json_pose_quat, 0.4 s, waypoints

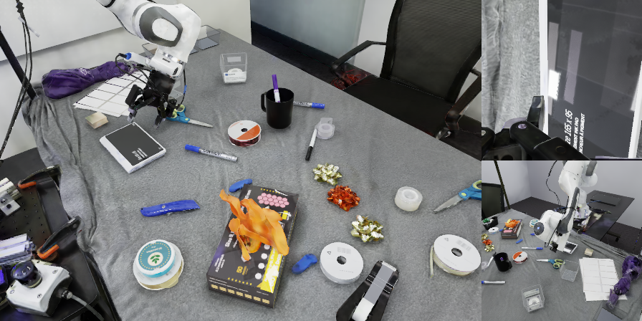R 463 114 59, -64 -6 -76, 76 7 -65, 85. Camera 267 -714 624, 40 62 -68, 81 -58 -6
{"arm": {"position": [0.463, 0.114, 0.059], "rotation": [0.232, -0.633, -0.693, 0.255], "gripper": 0.085}}

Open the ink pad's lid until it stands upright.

{"arm": {"position": [0.448, 0.112, 0.035], "rotation": [0.231, -0.633, -0.694, 0.253], "gripper": 0.086}}
